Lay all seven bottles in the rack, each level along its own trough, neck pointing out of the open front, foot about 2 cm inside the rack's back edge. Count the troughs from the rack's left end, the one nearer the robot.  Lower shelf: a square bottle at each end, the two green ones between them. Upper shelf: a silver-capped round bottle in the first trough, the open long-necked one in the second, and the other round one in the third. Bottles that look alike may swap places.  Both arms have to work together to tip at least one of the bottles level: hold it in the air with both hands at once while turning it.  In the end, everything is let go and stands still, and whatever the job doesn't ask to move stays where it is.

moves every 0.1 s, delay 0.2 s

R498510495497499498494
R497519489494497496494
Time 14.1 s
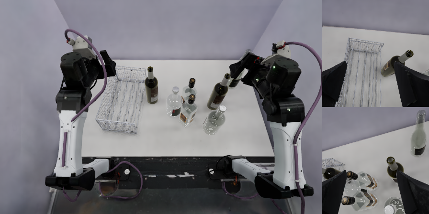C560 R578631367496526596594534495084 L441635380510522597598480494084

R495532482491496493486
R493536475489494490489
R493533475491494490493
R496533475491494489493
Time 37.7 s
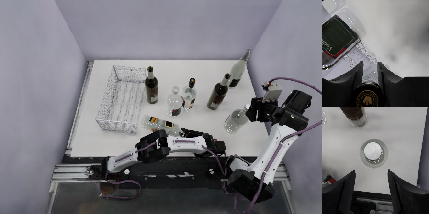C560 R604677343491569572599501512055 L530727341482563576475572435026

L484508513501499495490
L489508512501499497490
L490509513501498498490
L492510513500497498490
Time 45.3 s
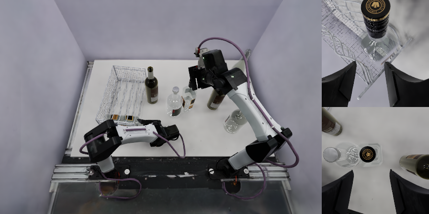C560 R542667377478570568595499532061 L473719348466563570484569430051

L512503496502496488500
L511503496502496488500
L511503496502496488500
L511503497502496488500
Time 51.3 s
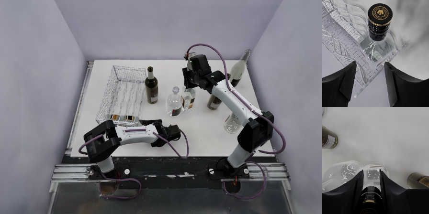C560 R535687393477569568595500533027 L476719347470565570494572431051

R508457516505495502490 L530474516494497472506
R516452528505492501490 L535470518494497468506
R514453530508493502490 L528478512495499475505
R517452534511494503490 L526481510495500477500
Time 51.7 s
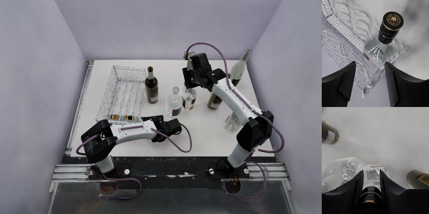C560 R536686392476573564594500535027 L479715350476570567505570428054

R514452531511493503490 L526483509495501478500
R514450534510492504490 L528479512495500476500
R514446540513493506490 L531473515496500473505
R518446541515495506490 L533470515497500471505
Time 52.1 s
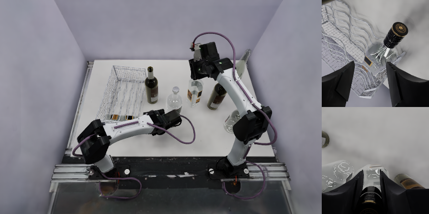C560 R544682402475574563593500538027 L483712353485577562516564425057

R519447537516496505490 L532471514497500472500
R513455531519497505490 L535468516497500469500
R506462526521497506490 L538465518496500467500
R499478517519497505490 L541461521496500464500
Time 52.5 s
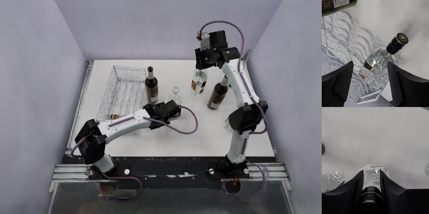C560 R551676413472570565592500539027 L488707356497581558528557423061

R497483512518498505490 L543458521496500462500
R495473508519498505490 L544457521496500461500
R496462508521498506490 L544457520496500461500
R497473507514499504490 L544455521496500461500
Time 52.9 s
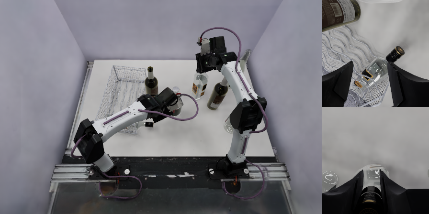C560 R553688415472572563592501540027 L494701361514583554542544421061

R498483507509500502490 L545455521497501462500
R498493505504501501490 L545454522497501462500
R499503502500501499490 L545455522496502463500
R500502502500502500525 L542456520497502465500
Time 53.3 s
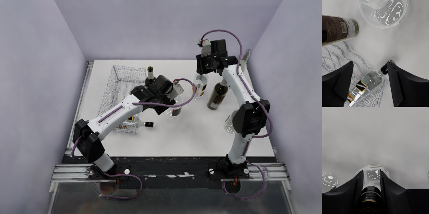C560 R553688414471569566592501540027 L501692367533579551555527421061

R500502502500501500525 L539457519498503468500
R503495497500501500523 L532463513500503474500
R505487493 L527467509502504480500
R507478487 L522471507503504484500
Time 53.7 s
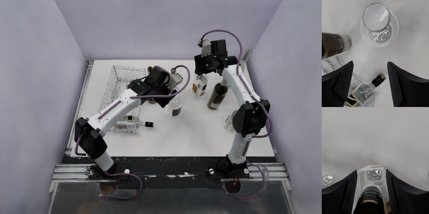C560 R553688414471569566592501540050 L507687372549573547562509422061

R508469481 L519472507504504487500
R509456476 L518473507505503488500
R511446472503501501500 L517473508505503488500
R513437472505501501500 L514476507504503489500
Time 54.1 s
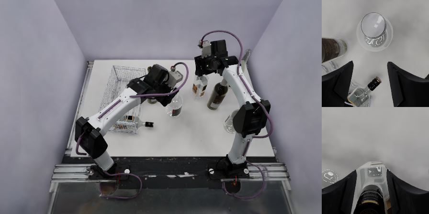C560 R554688412471572563592501540050 L509686372553572546562504422061

R515434470506501501500 L510482505503502492500
R513445475506500501500 L506490503502501495500
R520453475507503501506 L503496501
R527458476509506501506
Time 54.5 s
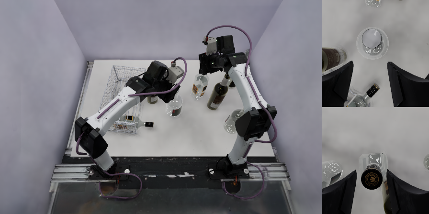C560 R557676405472571564592501539050 L513680374560565547561501421061

R525465480508506501500 L499501499
R532471481512510502506 L498502498
R536477485515513503506 L498502499
R530485490513511502500 L498502499
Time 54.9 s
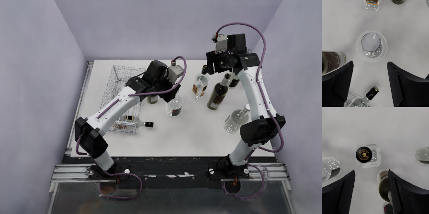C560 R564667399475568569594500535057 L514679374561563547560501420061

R531476492517513503500 L498502499
R530472490519514503500 L498502499
R529478486517514503500 L498502499
R525481478515514503500 L498502499
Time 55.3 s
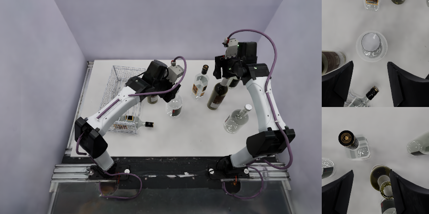C560 R573667393481563576597498526061 L514679374561563547560501420061

R516486477513512503500 L499502499
R510490478512511503500 L499502499
R508488482511510503500 L498502499
R506488491511509503500 L499502499
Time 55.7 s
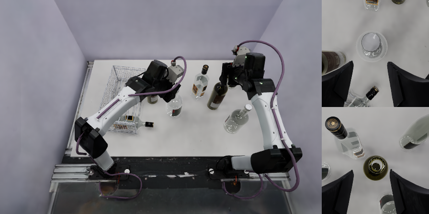C560 R579668385489556582599498515061 L514679374561563547560501420061

R505491497510508503500 L499502498
R503495501509507502500 L499502498
R501495502508506502500 L499502498
R500492502509505502500 L499501498
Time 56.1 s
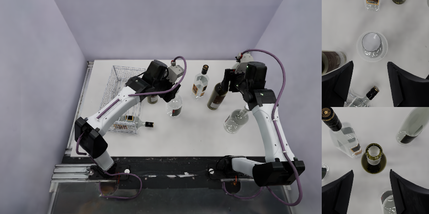C560 R581670379494553585600498508061 L513679374561563547561501421061

R499489502509505502500
R499489501509505502500
R499488502509504502500
R500487503508504502500
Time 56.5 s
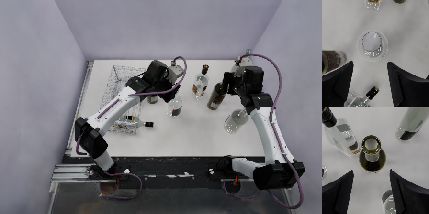C560 R582674378497553585600498505061 L513679374561564547561501421061

R500485504507503502500
R500483504507503502500
R499484504507502502500
R499484504507502502500
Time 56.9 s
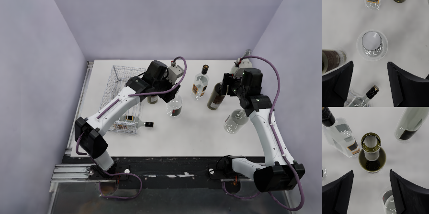C560 R582675378498552586600499503061 L513680374560564547561501421061

R499485503506501502500
R499488502505501501500
R499493501
R500496501
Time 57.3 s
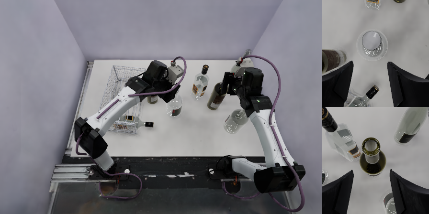C560 R582672379498548588600500502061 L513679374561564547561501421061

hold
hold
hold
L506507503
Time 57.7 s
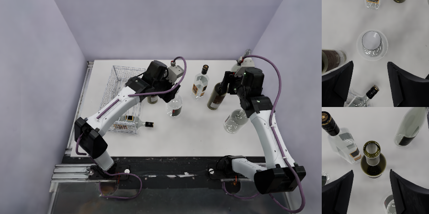C560 R581671379499546589600500502061 L513679374561564547561501421061

L510515507
L517524512
L522531518
L527535522
L527536521
L522526518
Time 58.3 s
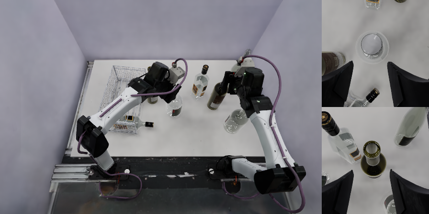C560 R581671379499546589600500501061 L515684375560565547561501420061

L519519516
L518515515
L518516515
L516516513
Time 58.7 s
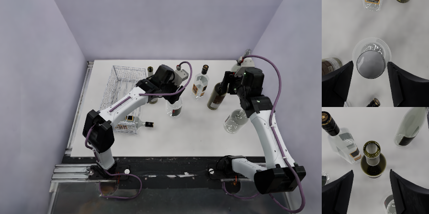C560 R581671379499546589600500501061 L520691379560565546561501420061

L515515512501500499492
L514511511501500499492
L514510511502500499494
L514510511
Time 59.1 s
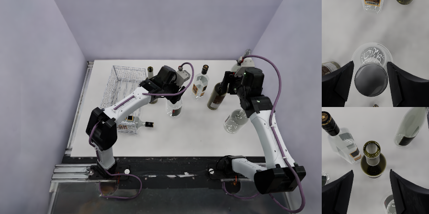C560 R581671379499546589600500501061 L522695381560565546561501420057

L515509511
L514507511
L512504510
L510503510
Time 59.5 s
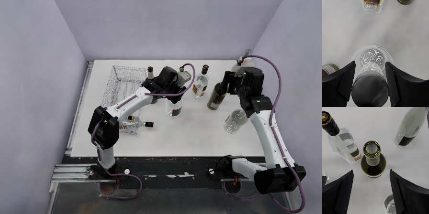C560 R581671379499546589600500501061 L524698382560566546560501420054

L509502509
L509502509
L509502509
L509502509
L508501508
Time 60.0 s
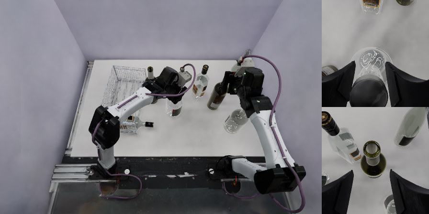C560 R581671379499546589600500501061 L525698382560565546560501420054

L506502505
L503503501
L501503499
L500503498
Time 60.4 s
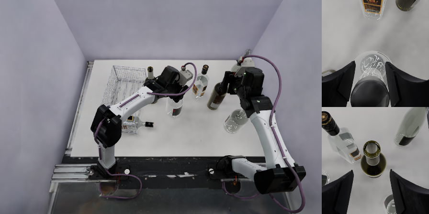C560 R581671379499546589600500502061 L527698384561563548560502420054

L500503499
L499503499
L499503499
L499502499
L499502499
L499502499
L499502499
L499502499
L499502499
L499502499499500500460
L499502499499500500460
L498504499499500501460
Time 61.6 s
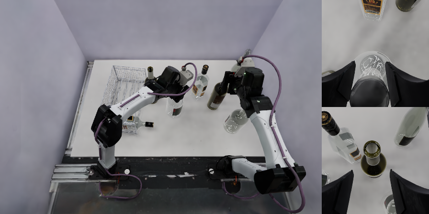C560 R581671379498546589600500502061 L527698384561563548560502420048

L496506498498499502470
L496506498498500502470
L496506498498500502470
L499496501501500499490
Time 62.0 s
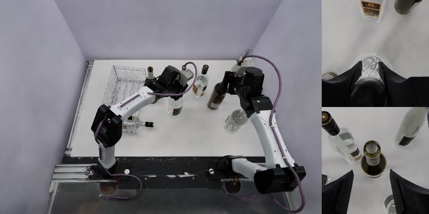C560 R581671379498546589600500502061 L528697384562562548560501420031

L502485503504500497490
L503472505506500495490
L504459507509500493490
L497452505510498498490
L491445503511496503490
L484438498514495510490
L481432494518496513490
L480425492521497515490
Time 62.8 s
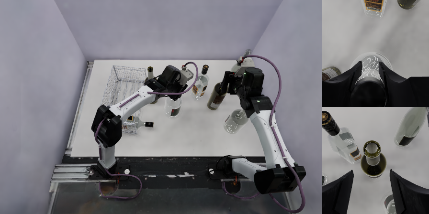C560 R581671379498546589600500502061 L525697383556568548562504422031

L488427498521499507490
L484424498521498508490
L480425499522497510490
L483429502521497506490
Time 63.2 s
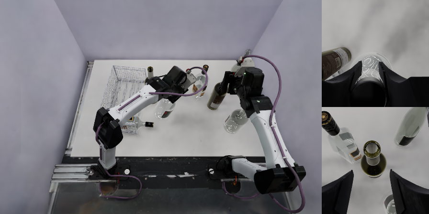C560 R581671379498546589600500502061 L520693377540577550559520422031

L480431500522497509490
L477438498520498512490
L471437496521497518490
L469436496522498521490
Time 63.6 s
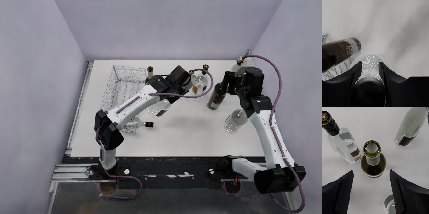C560 R581671379498546589600500502061 L516686373529579554555532423031

L466440498522498523490
L461443498521497525490
L456442499521497527490
L453444501521497529490
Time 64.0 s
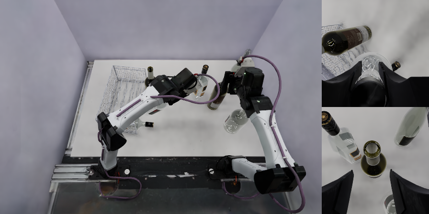C560 R581671379498546589600500502061 L512678368515579559546548425031

L450446503521497531490
L448454508519496533490
L446461511518496534490
L448470514516495533490
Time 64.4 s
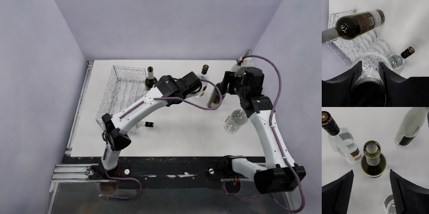C560 R581671379498546589600500502061 L505674366498577564534561428031

L451474514514496530490
L454477513513496529490
L459476513512497526490
L461474514512497523490
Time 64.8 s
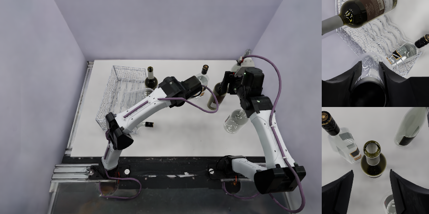C560 R581671379498546589600500502061 L499675366482573566523568430031

L462472514512497521490
L462471513512498521490
L463470512512498520490
L465470512512498520490
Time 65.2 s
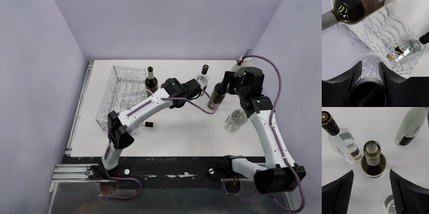C560 R581671379498546589600500502061 L496679367475573564519568430031

L466469512512499519490
L467468512513499519490
L468466511513499518490
L471463512514500516490
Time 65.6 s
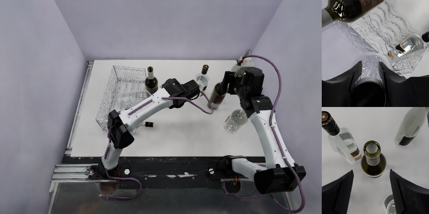C560 R581671379498546589600500502061 L493682368470572562517568429031

L473461512514500516490
L473461512514500515490
L473461511514500515490
L474462510513500515490
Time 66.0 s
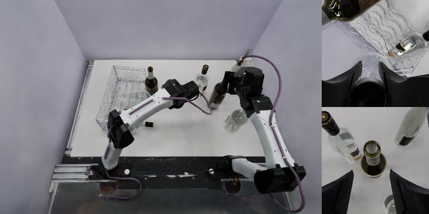C560 R581671379498546589600500502061 L492683368469572562516568429031

L476464509512501514490
L479466506511501512490
L482469504510501510490
L484473502509500508490
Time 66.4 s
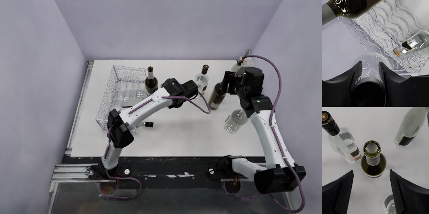C560 R581671379498546589600500502061 L490681370465568564512571431031

L487479502508499508490
L490486502505499507490
L493493501503499507490
L496497500501499505490
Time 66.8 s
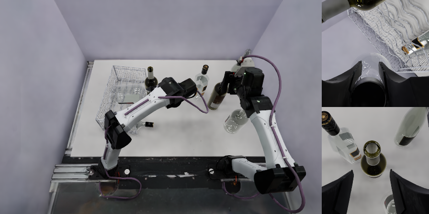C560 R581671379498546589600500502061 L487675371464563569509576436031

L497500499499500504490
L497501498498500504490
L497503498498500504490
L497503497498500504490
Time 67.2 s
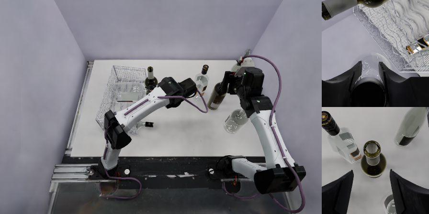C560 R581671379498546589600500502061 L487672371463560571508578439031

L497503497498500504490
L497503497498500504490
L497503497498500504490
L497503497497500504490
L497503497497500504490
R500507507 L490510495496500506490
R500513513 L483517492495500507490
R500520522 L474526488493500511490
R500526528 L469525487494500509490
R500529530 L470521489497500506490
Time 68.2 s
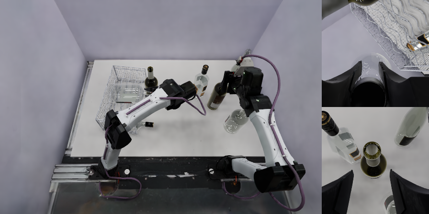C560 R581672381498546589600500502061 L484678370457559568501576435031

R501528531 L473520492499500504490
R501522530 L479523496501500502490
R501518529503500500500 L484528498501500501490
R501516527503500500486 L488530500502500499490
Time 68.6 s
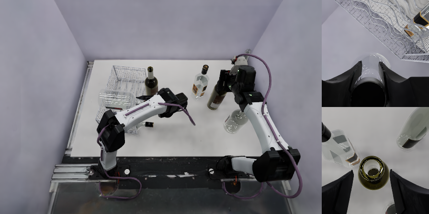C560 R581680389498549587600500502061 L472687364446558561488567426031

R501515525503500500486 L490531501503500498490
R501509517503500500490 L495530504505500495490
R501502510503500501500 L499529505506499493490
R501498505503500501500 L503526507507499492490
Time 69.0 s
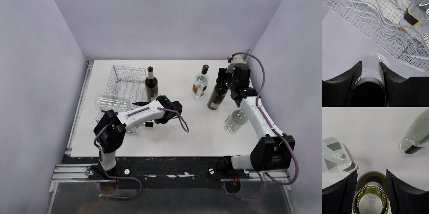C560 R581686397498549587600500502048 L466696361441556558481561423031

R502498504 L505525508507499492490
R502498503 L508531506505497487490
R502499503 L512537503503496483490
R501499502 L516543501501494478490
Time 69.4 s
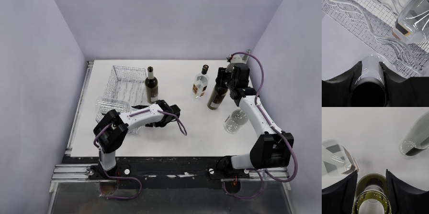C560 R581687398497548588600500503048 L466703361442556559481562423031

R500501501 L520548498499493475490
R500503500 L518543498498493477537
R500504499 L515536498498494481537
R500505499 L513530499498495484534
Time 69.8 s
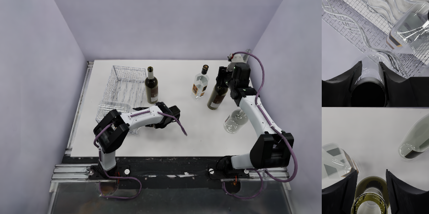C560 R581685399498546589600500503048 L467708361445559559487564425032

R500505498 L516535497497494480500
R500504498 L516536497497494479500
R500504498 L516536497497494479500
R500503499 L517535497497494479500
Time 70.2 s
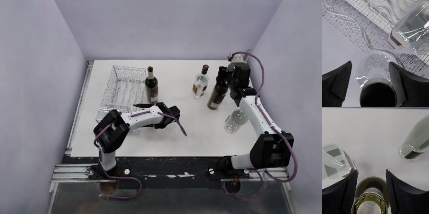C560 R581685399498545589600500503048 L467707361444557560485565425067

R500502499 L522528492497494479500
R500502499 L528520486497493480500
R500502499 L533511479496494482500
R500502499 L539504472495495483500
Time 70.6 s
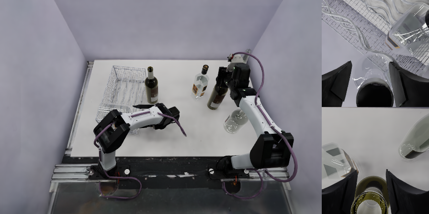C560 R581686399498546589600500503048 L466709361444557560486565425067

R500502499 L538495472496497486500
R500502499 L532490475497498488500
R500502499 L524491479497497491500
R500502499 L519496483496497491500
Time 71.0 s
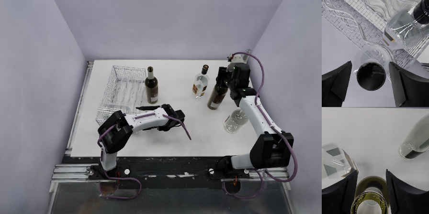C560 R581686399498546589600500503048 L472705356445558560489566426067

R500502499 L518499486497498492500
R500502499 L518500489498499492500
L518500491498500491500
L518501492499500491500
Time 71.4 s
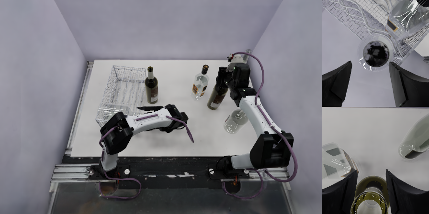C560 R581686399498546589600500503048 L473700353443556560486566426067

L518501493499500491500
L518501493499500490500
L518501493499500490500
L517504493498499490500
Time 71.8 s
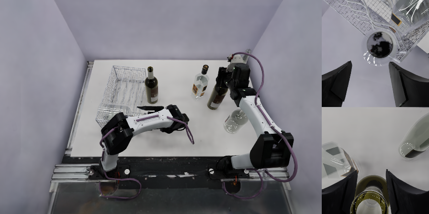C560 R581686399498546589600500503048 L474696352442553562482566427067

L516507493498499490500
L515508492497498490500
L514509491497498490500
L514510491496498490500
